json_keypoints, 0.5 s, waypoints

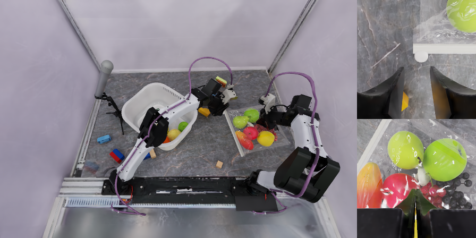R 289 -346 126, 54 48 -69, 67 -74 2, 0. L 385 -184 68, 15 -70 -69, -97 -23 2, 33. Camera -112 15 853, 50 3 -87, 1 -100 -3
{"right": {"points": [223.3, -403.6, 208.6, 281.8, -339.0, 125.5, 295.3, -353.8, 125.9]}, "left": {"points": [366.9, -99.4, 151.2, 359.4, -189.9, 68.4, 411.5, -177.6, 67.5]}}

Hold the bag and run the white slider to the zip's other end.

{"right": {"points": [223.1, -402.7, 201.8, 277.2, -337.2, 116.4, 290.7, -351.9, 116.0]}, "left": {"points": [369.5, -114.7, 144.7, 361.3, -205.7, 62.3, 413.9, -193.8, 61.6]}}
